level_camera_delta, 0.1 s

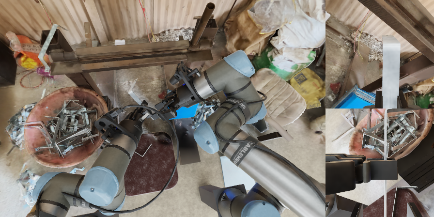R 9 547 188, -72 66 -20, 23 50 83, 52. L -40 541 208, 24 50 84, 72 -67 20, 18. Camera 1286, 6 94 34, 100 -6 0

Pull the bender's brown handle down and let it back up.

R528474511506497500501 L500500500500500500482
